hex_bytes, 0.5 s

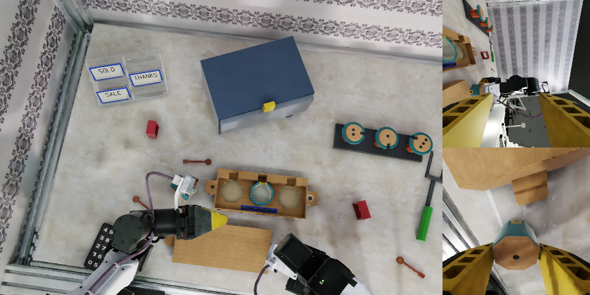R 198 909 -82, 1 100 1, 38 -1 93, 58. L 1 744 31, 100 -5 5, -5 -100 -7, 66. Camera 946, 0 97 24, 100 0 0

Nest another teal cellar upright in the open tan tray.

7B17C96F07D29247FDD227E38098787F87917FC1F2
